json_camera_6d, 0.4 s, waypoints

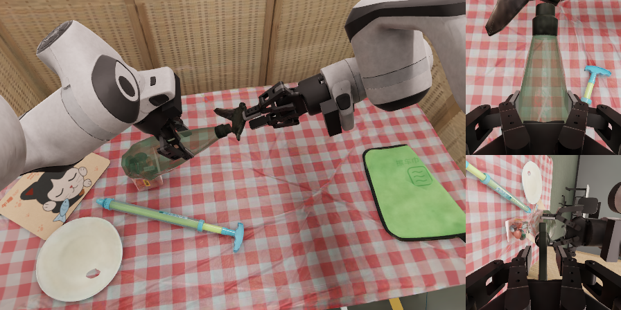R 47 -78 635, -91 32 27, -39 -39 -84, 33. L -107 -28 679, 44 43 79, 15 83 -53, 55. Camera 777, 1 -53 -85
{"right": {"position": [0.047, -0.078, 0.635], "rotation": [0.165, 0.862, -0.479, -0.388, -0.389, -0.835], "gripper": 0.033}, "left": {"position": [-0.107, -0.028, 0.679], "rotation": [0.884, -0.352, -0.307, 0.146, 0.833, -0.534], "gripper": 0.055}}

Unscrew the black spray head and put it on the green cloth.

{"right": {"position": [0.027, -0.073, 0.643], "rotation": [0.169, 0.863, -0.476, -0.400, -0.382, -0.833], "gripper": 0.032}, "left": {"position": [-0.107, -0.028, 0.680], "rotation": [0.884, -0.352, -0.309, 0.145, 0.833, -0.534], "gripper": 0.014}}
